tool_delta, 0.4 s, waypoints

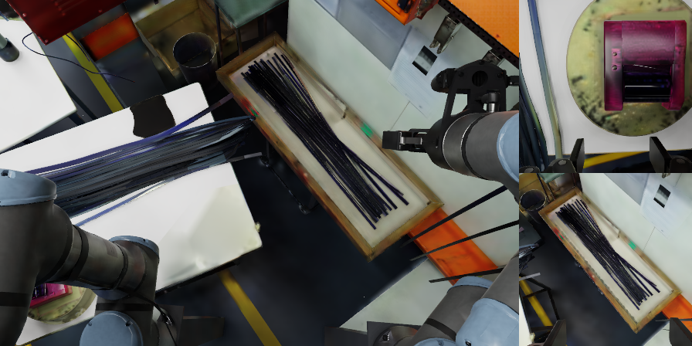R 248 559 274, 1 88 47, 100 2 -5, 88. L -693 926 86, 1 100 0, 37 0 -93, 61. Camera 1072, -4 93 36, 100 4 0

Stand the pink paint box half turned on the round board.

L498500494500499500501
